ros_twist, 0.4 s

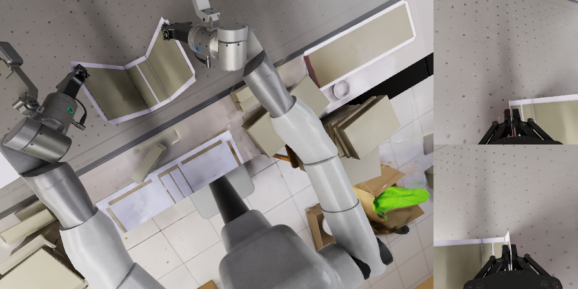R 738 -72 208, 60 30 -74, 0 -93 -37, 3. L 738 186 203, 60 -29 -75, 1 -93 37, 4. Camera 522 8 810, -23 -9 -97, -44 -88 19

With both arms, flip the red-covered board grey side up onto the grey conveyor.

right_twist: {linear: {x: 0.000, y: -0.001, z: 0.000}, angular: {x: 0.00, y: 0.00, z: 0.00}}
right_gripper: {position: 0.002}
left_twist: {linear: {x: 0.000, y: -0.001, z: 0.000}, angular: {x: 0.00, y: 0.00, z: 0.00}}
left_gripper: {position: 0.003}
